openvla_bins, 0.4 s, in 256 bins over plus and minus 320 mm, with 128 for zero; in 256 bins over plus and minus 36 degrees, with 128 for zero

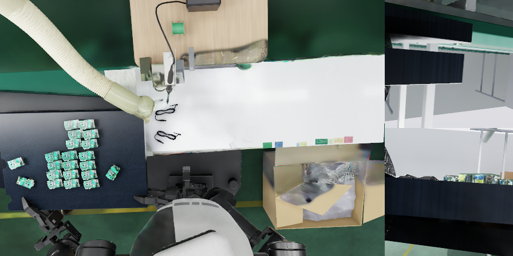R -221 272 1168, -100 -5 0, 1 -26 97, 29. L -667 279 1166, -62 -76 -20, -1 25 -97, 30. Camera 1176, 0 16 -99

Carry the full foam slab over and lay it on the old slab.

121 130 128 128 128 128 0 121 128 128 127 130 120 0
